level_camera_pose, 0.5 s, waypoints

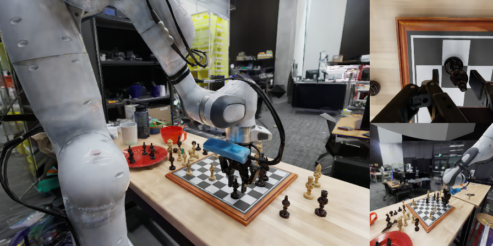R 159 373 578, 0 100 -1, -67 0 75, 41. Camera 431, -1 26 97, 100 3 0
R540593395500600499433500575041

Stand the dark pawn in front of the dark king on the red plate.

R539594395500600500434499575000
